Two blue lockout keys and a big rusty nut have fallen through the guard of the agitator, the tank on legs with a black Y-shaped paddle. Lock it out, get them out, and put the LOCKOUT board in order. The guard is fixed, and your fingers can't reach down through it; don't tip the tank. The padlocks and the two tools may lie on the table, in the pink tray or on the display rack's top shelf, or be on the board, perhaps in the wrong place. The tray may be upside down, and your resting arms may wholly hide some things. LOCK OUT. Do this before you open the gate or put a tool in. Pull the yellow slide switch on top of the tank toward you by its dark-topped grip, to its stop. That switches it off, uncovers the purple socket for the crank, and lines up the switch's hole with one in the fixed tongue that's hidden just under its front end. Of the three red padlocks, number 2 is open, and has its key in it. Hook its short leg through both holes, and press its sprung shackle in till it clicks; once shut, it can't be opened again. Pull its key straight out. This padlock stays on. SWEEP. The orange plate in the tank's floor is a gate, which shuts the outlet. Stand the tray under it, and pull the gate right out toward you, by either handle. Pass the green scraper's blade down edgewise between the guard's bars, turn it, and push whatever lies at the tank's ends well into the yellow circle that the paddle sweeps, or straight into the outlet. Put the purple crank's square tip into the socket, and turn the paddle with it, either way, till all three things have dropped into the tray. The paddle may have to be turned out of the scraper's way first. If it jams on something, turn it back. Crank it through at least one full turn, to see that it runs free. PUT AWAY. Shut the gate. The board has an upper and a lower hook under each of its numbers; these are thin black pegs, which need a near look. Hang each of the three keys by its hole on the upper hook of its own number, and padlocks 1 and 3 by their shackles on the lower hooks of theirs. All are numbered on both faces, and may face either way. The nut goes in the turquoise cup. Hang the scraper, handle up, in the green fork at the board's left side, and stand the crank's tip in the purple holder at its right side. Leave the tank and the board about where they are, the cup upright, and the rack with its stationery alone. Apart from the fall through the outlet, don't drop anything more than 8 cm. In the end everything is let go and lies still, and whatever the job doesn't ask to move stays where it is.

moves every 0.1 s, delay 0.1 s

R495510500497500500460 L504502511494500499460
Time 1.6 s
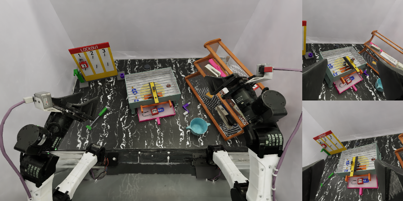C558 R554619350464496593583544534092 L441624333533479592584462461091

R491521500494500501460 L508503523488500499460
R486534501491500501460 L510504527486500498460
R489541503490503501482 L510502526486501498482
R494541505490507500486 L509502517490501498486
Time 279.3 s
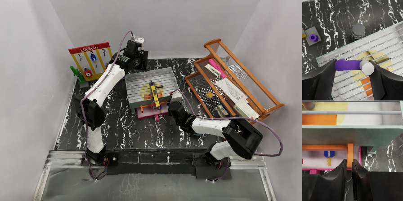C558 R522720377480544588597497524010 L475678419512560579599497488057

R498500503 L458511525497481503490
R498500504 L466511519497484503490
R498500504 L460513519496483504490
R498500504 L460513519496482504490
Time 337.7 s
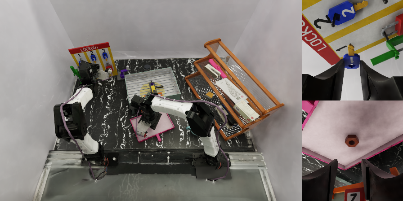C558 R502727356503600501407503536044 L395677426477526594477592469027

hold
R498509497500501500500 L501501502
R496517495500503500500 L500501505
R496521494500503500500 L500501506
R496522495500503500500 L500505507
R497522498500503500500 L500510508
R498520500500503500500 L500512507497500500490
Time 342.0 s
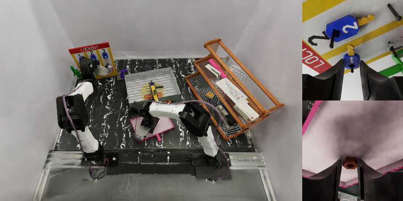C558 R501739354504600501408503539028 L393679435477526594477592469027

hold
hold
R500485500 L500500499499499500521
R500472500 L500500499499499500521
R509463494500502500490 L500501499499499500521
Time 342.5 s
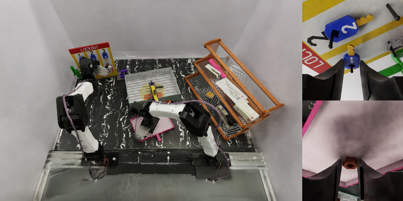C558 R502738354505600500408504539028 L393680435477527593477592468045

R518459487500503501490
R523464484500504501490 L500497500
R532469480500505501490 L502497493
R538477479500507500490 L504498486
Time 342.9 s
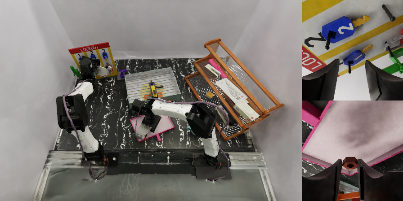C558 R505728351503600501409502542028 L393680435477528593477591467047

R544484477499508499490 L505499480
R546483480500510500490 L505500473
R546482485500511501490 L506500472
R546483489500511501490 L507500473
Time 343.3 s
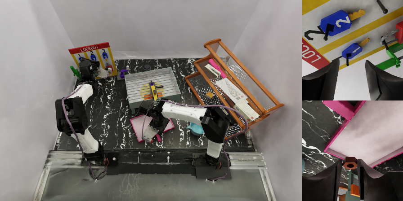C558 R517723344504600501412503548028 L394680429477529593477591466047

R548485495500512500490 L508500472
R551488500499513500490 L510499472
R551490502499514499490 L511497471
R552491504499514499490 L511496471
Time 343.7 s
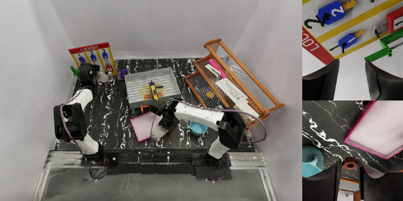C558 R531719343503600501419502558028 L395679422476529593476591466047

R551492506499513499490 L511497470
R550494507499513499490 L510500470
R551496507499512499490 L510503470
R550498505499511499490 L510506470
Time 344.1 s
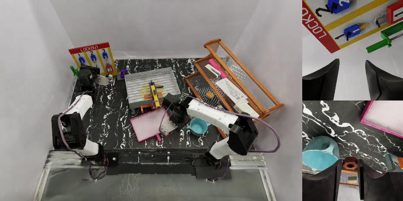C558 R545716346503600501430502571028 L398675414477525594476592469047

R547499504499510499490 L509508471
R535500501499506500490 L507511478
R528501497499504500490 L504513486497499498500
R524503493499503500490 L503515492497499498500
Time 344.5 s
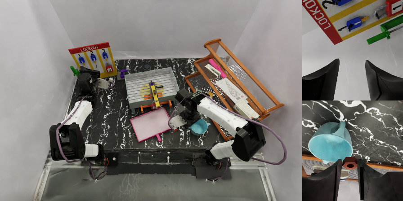C558 R556715347503600501439501579028 L400673407477524594475592471047

R524503492498503499490 L503518495497499498500
R522502492498503500490 L503517495497499498500
R518502493498502500490 L503516495497500498500
R516503493 L503514496498500498500
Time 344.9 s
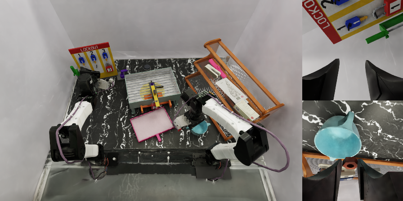C558 R562715346503600500443501582028 L400674407476525594475592469047

R514503493499501500490 L502512496
R513503493 L502506498
R513503493499501500490
R512503494 L500497500
